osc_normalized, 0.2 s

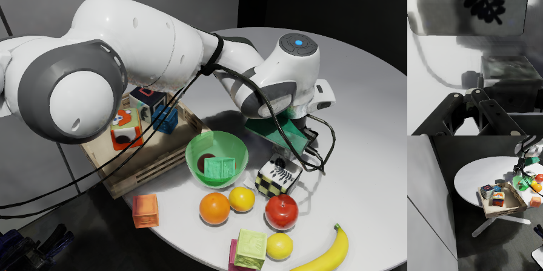R 792 -183 47, 21 0 -98, -1 100 0, 52. Camera 162 -402 746, 54 42 -73, 62 -79 0

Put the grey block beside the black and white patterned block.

[-0.027, -0.002, -0.044, 0.000, 0.000, 0.000, 0.71]
